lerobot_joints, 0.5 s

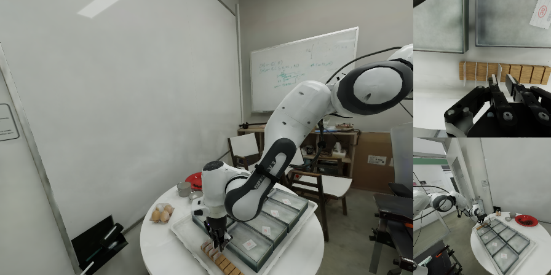R joints 1 65 13 -81 -22 146 -51, 684 146 68, 3 0 -100, -97 25 -3, 22. Camera 400 572 628, 55 -80 -24, -83 -55 -9
{"j1.pos": 1.0, "j2.pos": 65.5, "j3.pos": 12.8, "j4.pos": -80.8, "j5.pos": -22.0, "j6.pos": 145.6, "j7.pos": -50.6, "grip.pos": 25}

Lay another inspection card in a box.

{"j1.pos": 1.3, "j2.pos": 66.3, "j3.pos": 12.6, "j4.pos": -80.2, "j5.pos": -21.7, "j6.pos": 147.3, "j7.pos": -49.2, "grip.pos": 25}
